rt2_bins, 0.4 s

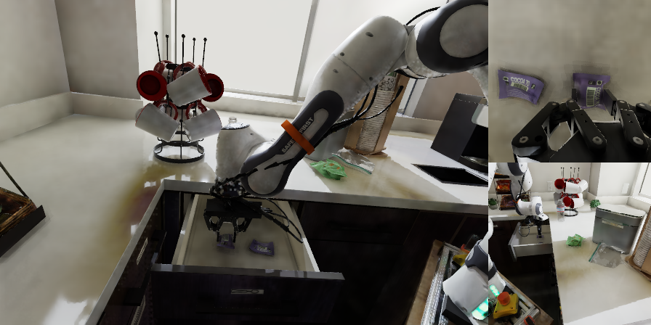R 556 279 -129, -2 -1 -100, 68 73 -2, 45. Camera 172 682 369, 60 -69 -41, -71 -69 12

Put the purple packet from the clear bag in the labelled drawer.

0 128 128 127 128 127 129 95
